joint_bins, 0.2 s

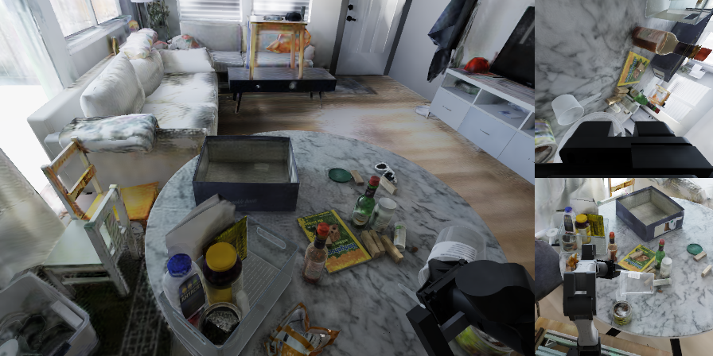R joints 20 84 48 -14 38 -80, 365 -17 151, 68 -40 -61, 69 10 71, 5. Camera 378 444 583, 57 -55 -62, -66 -75 5

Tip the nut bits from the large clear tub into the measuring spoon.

131 131 128 129 135 129 0
